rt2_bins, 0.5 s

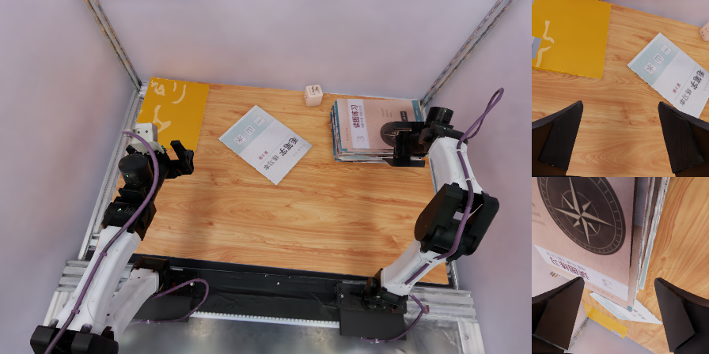R 464 -365 125, 48 3 -88, -88 -4 -48, 84. L 321 282 227, 94 -3 -33, 5 -97 22, 84. Camera -42 17 921, 41 1 -91, 7 -100 2

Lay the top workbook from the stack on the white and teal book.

0 128 128 107 128 128 128 0 128 128 128 128 128 128 0
